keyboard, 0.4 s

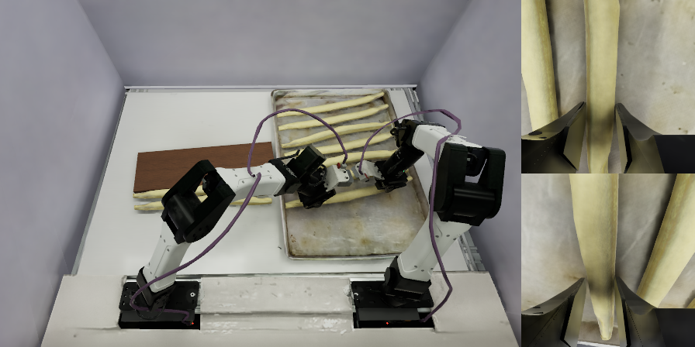R 398 831 432, -23 97 -11, -26 5 96, 30. L 181 824 384, 68 73 10, 19 -5 -98, 31. Camera 859, 1 87 50, 100 -1 0

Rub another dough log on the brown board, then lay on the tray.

R> d2 z16 L> a1 w2 z15
